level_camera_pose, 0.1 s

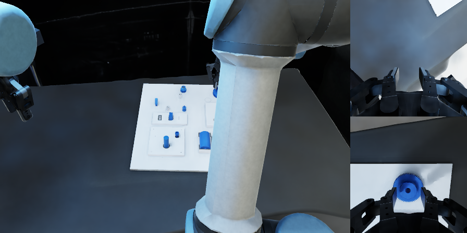R 174 670 783, 0 100 1, 100 0 -3, 42. L -317 412 406, -2 100 0, 82 2 -57, 36. Camera 723, 0 73 68, 100 0 0
R544668446500600501600500497042 L421603351498600500582502443036

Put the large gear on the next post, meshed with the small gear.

R543671446500600501600500497042
